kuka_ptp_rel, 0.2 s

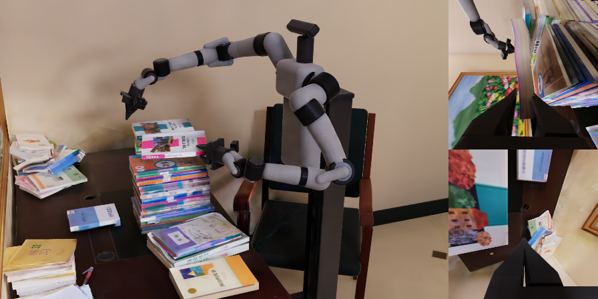R joints -57 60 -47 -81 -15 7 -60, 570 -389 347, 38 -6 -92, 92 5 38, 0. L joints 22 33 -6 -136 -62 -41 -15, 384 -10 314, 48 -88 -4, -3 3 -100, 22. Camera 922 1696 967, -33 -88 -34, -94 35 0

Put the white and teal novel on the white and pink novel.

R: PTP_REL {A1 1.40, A2 -1.01, A3 -0.17, A4 0.36, A5 -0.31, A6 1.69, A7 1.54}
L: PTP_REL {A1 0.48, A2 1.50, A3 3.14, A4 0.53, A5 1.66, A6 -0.20, A7 0.62}
L: GRIP(0.0)
